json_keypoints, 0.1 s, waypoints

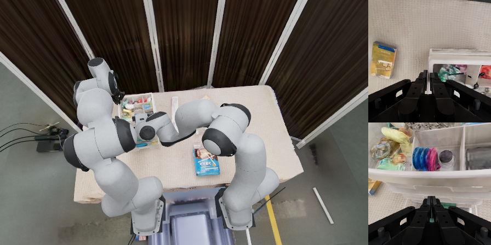R 422 283 150, 52 30 -80, 24 -95 -20, 1. L 556 405 241, 2 1 -100, 13 -99 -1, 5. Camera -147 25 1226, 48 -1 -88, -5 -100 -2
{"right": {"points": [360.5, 246.7, 245.9, 419.9, 292.9, 151.8, 425.0, 272.5, 147.5]}, "left": {"points": [553.7, 403.6, 361.2, 557.5, 392.3, 241.1, 554.4, 417.3, 241.3]}}

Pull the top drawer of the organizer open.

{"right": {"points": [372.8, 253.8, 247.3, 431.7, 299.9, 152.9, 436.6, 280.7, 148.7]}, "left": {"points": [553.6, 397.7, 353.4, 555.0, 387.8, 233.4, 552.4, 407.6, 233.4]}}
